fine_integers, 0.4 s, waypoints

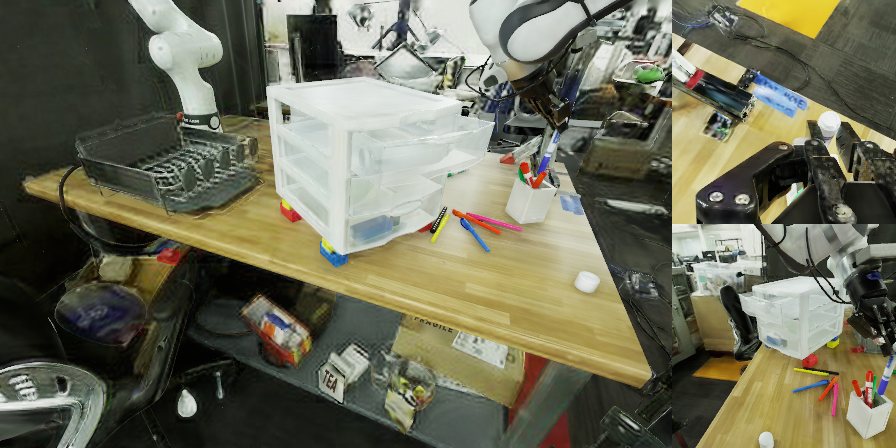R 618 -268 238, -28 -65 -71, -92 40 -1, 14. Camera 183 525 443, 75 -39 -54, -45 -89 1
61811,-26767,23795,13296,-20314,5603,1354

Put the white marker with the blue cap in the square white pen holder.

62011,-26832,18480,13307,-20300,5586,0
